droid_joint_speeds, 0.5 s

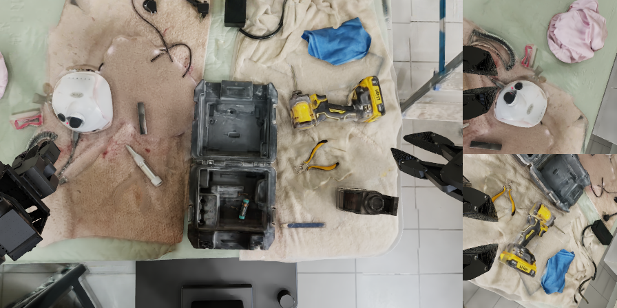R joints -33 -100 68 -118 -65 14 14, 357 -380 188, 44 36 -82, 64 -77 0, 33. L joints -110 73 -160 -137 114 -30 62, 361 337 178, 51 24 -83, 43 -90 0, 15. Camera 292 -6 860, 8 -4 -100, -1 -100 4

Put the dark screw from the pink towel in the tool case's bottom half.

done
